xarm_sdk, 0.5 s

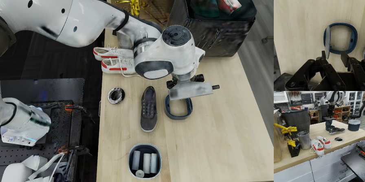R 704 62 189, 32 0 -95, -95 1 -32, 41. Camera 481 -261 845, 2 46 -89, 100 -6 -1
arm.set_servo_cartesian([703.7, 61.9, 189.3, -161.6, -0.1, -90.5])
arm.set_gripper_position(395)

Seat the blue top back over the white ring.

arm.set_servo_cartesian([722.8, 59.7, 133.1, -161.2, -0.2, -92.2])
arm.set_gripper_position(389)
